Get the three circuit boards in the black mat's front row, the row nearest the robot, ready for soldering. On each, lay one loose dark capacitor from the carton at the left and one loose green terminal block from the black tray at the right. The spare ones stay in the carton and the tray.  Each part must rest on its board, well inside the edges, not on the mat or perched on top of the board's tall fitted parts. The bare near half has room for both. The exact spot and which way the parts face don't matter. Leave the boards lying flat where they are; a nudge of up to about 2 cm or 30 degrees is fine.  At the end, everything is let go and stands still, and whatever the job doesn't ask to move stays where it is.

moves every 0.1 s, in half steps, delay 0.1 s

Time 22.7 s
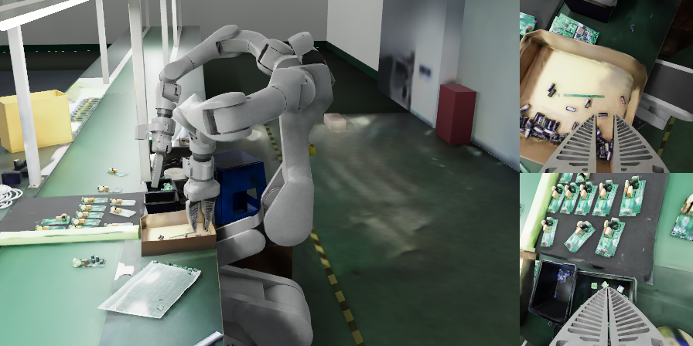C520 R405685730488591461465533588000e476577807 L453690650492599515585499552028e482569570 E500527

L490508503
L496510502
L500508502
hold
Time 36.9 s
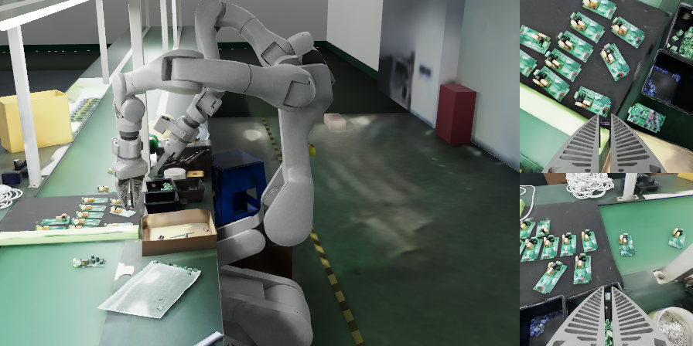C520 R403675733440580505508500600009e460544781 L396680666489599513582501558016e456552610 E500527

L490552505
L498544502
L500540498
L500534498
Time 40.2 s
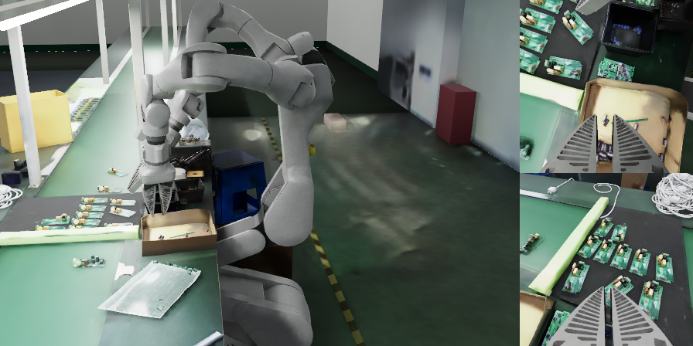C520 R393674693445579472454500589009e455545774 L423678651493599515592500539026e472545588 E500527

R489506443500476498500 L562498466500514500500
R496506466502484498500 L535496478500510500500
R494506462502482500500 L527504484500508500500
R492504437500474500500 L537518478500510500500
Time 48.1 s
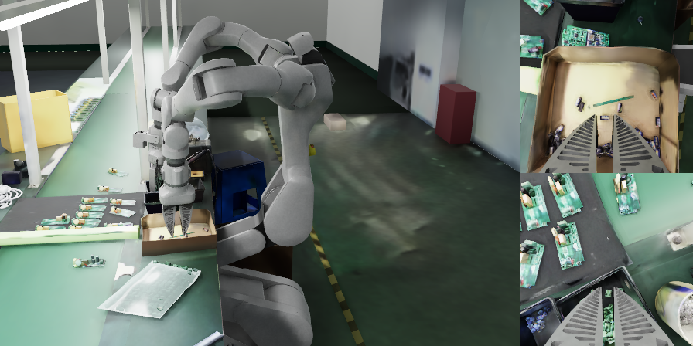C520 R405690731484599504524500597016e459567791 L438692645495599516596501527026e476553579 E500527

R500516500 L500516502
R502512498 L500514502
R502510498 L500512502
R500508498 L502508502
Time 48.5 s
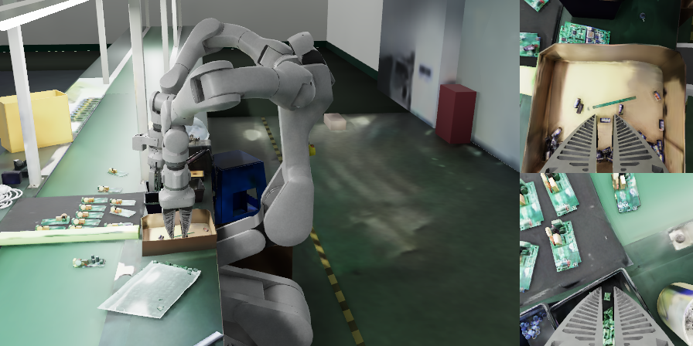C520 R405693732485599504525500597016e458568791 L437695645495599516596501527026e475554580 E500527

R500506500 L502504500
R500502500500500500495 L502502500502502500495
R500500500500500500495 L500502502502502500495
R500500500500500500495 L502500502500500500493
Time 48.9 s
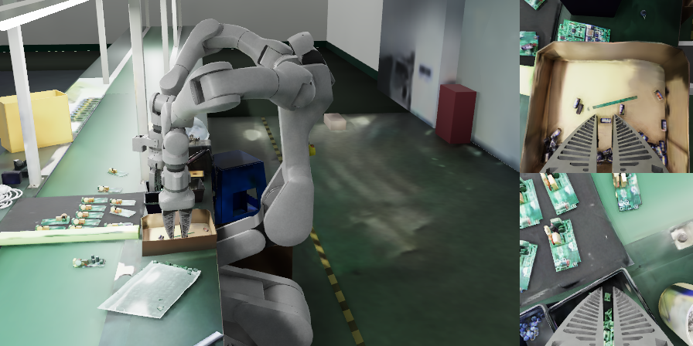C520 R405694732485599504525500597012e458569791 L437696645495599516596501527023e474555580 E500527

L502498502500500500493
L504500500500500500493
L502500500500500500495
hold
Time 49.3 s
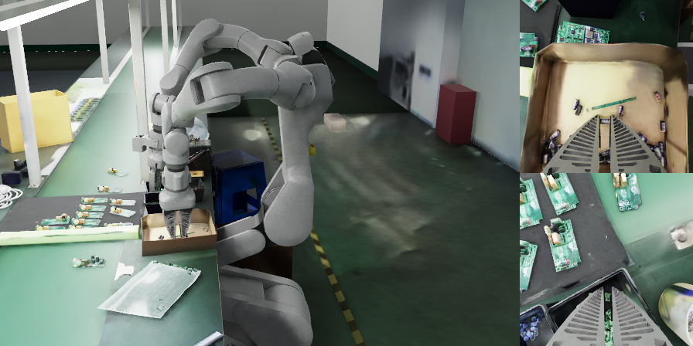C520 R405694732485599504525500597010e458569791 L437696645494598517596501527016e474555580 E500527

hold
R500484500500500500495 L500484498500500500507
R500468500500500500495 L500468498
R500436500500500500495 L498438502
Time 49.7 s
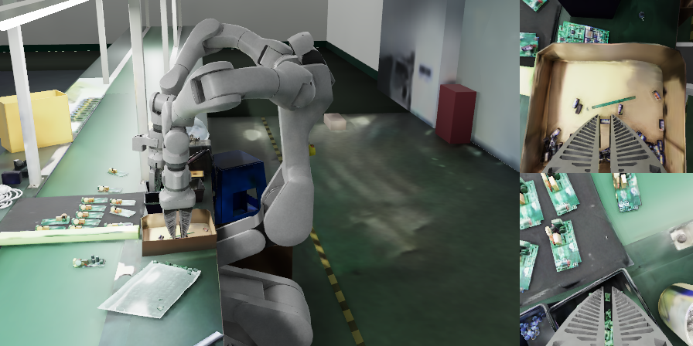C520 R405693732485599504525500597010e458568791 L438694645495598516596501527016e475554580 E500527

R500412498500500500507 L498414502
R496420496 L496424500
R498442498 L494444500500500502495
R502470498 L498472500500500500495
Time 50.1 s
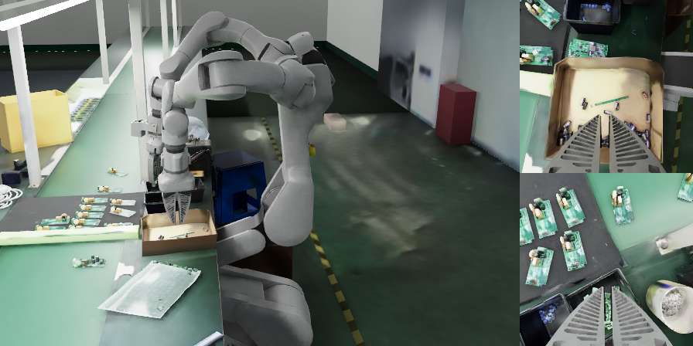C520 R404679732485599505524499597010e461563793 L438681645495598516596501527012e480547578 E500527

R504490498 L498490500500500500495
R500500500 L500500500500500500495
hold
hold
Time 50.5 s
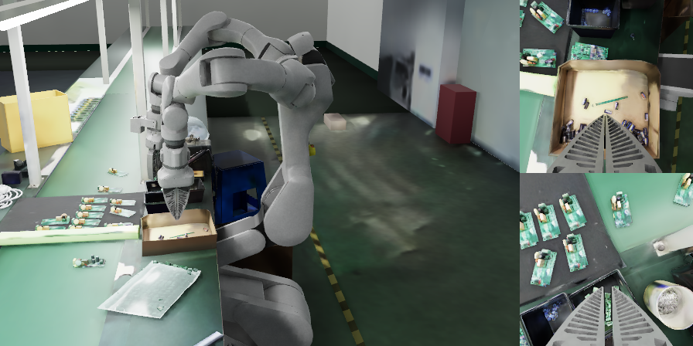C520 R404677732484599505525499597010e462563794 L437678645495598517596501526000e482546578 E500527

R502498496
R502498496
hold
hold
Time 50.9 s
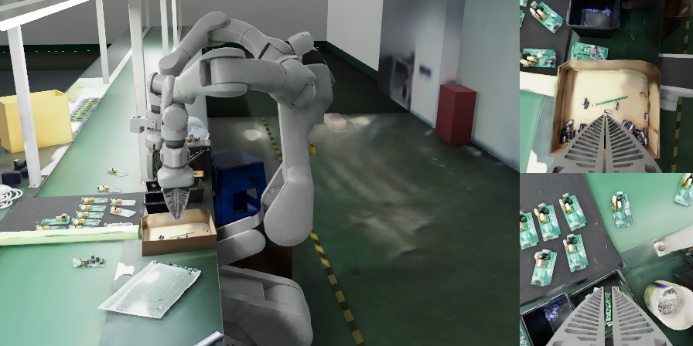C520 R404677732485599504525500597010e462563794 L437678645495598517596501526000e482546578 E500527

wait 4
L500500500500496500519
L502500500500492500519
L502500500500482500513
L504500500500472498500
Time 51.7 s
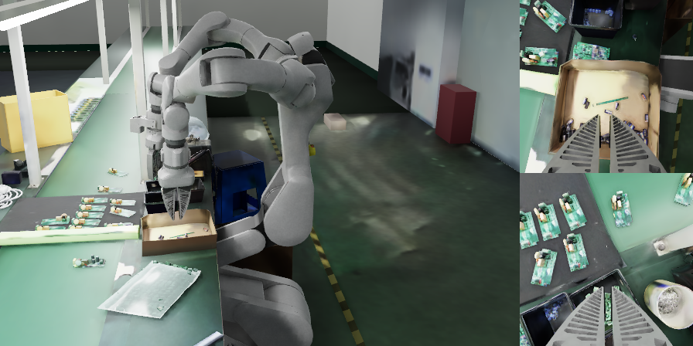C520 R404677732485599504525499597010e462563794 L438678645494598516595501531016e482546578 E500527

L502502498500466498500
L500502498500464500500
L500502500498462500500e498490508
L498500502500462500500e498488508
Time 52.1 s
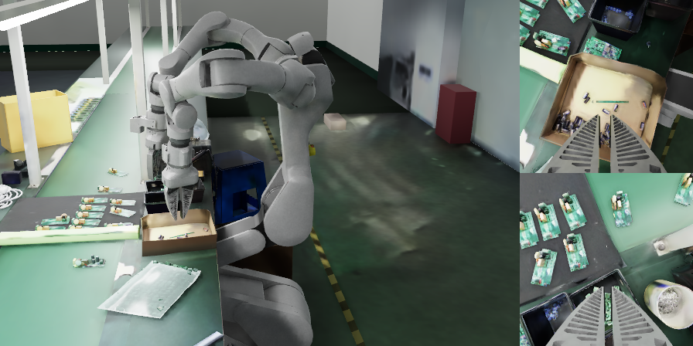C520 R404677732485599504525499597010e462563794 L439678645491599514585500553017e481546578 E500527

L492496504500464502500
L494498504500462502500
L494500502500462502500
L498498504500462502500
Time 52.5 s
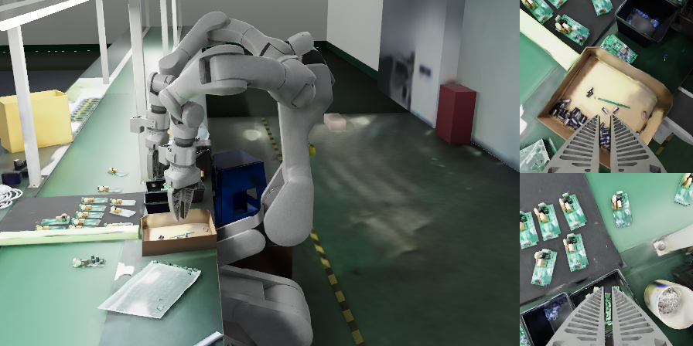C520 R404677732485599504525499597010e462563794 L440679645488599511568500574017e481545579 E500527

L500498504500462502500
L498500504500462502500
L500502502500462500500
L502502502500462500500
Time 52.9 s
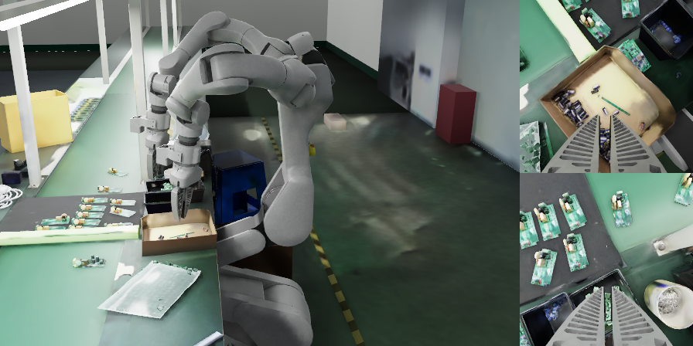C520 R404677732485599504525499597010e462563794 L440679645485599507545500589017e481544580 E500527

L500502502500462500500
L502504502500462500500e491476523
L504514500500468498500e484472531
L494514504500476502500
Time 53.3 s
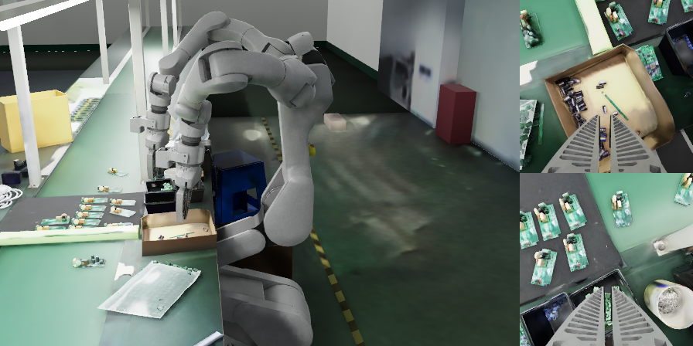C520 R404677732485599504525499597010e462563794 L441680646485599503520500598017e480543582 E500527

L496528502500486502500
L502536500e472494532
L500534500e472486538
L488522497
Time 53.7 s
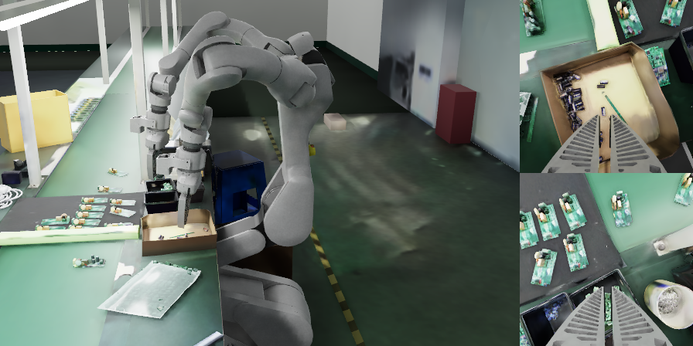C520 R404677732485599504525499597010e462563794 L441685646484599503512499599017e476542586 E500527

L490518497
L496514498
L498512498e487490523
L496514498e486488527
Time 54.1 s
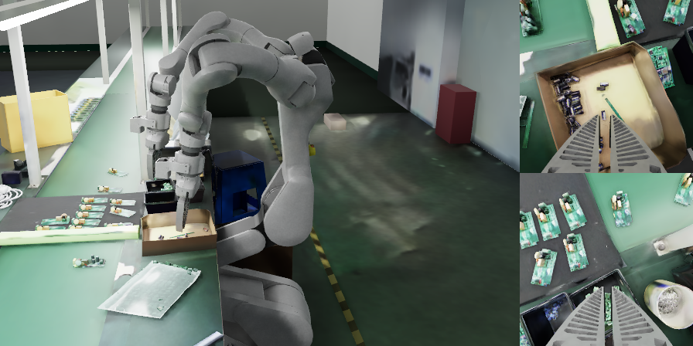C520 R404677732485599504525499597010e462563794 L440689646484599502512500599017e473541589 E500527

L490510497
L494512498
L496514498
L498510498
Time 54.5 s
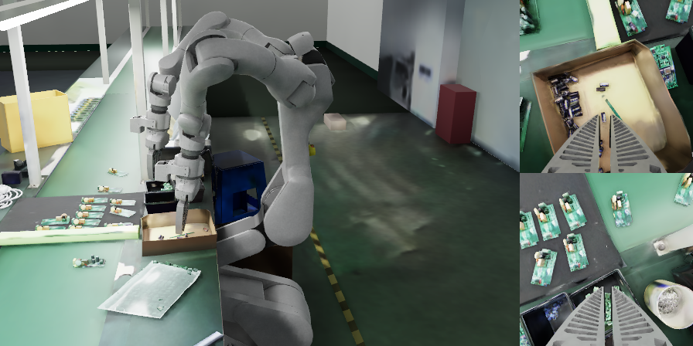C520 R404677732485599504525499597010e462563794 L440691646484599502512500599017e471540592 E500527

L498506498e493498510
Le495496510
L496500498
hold
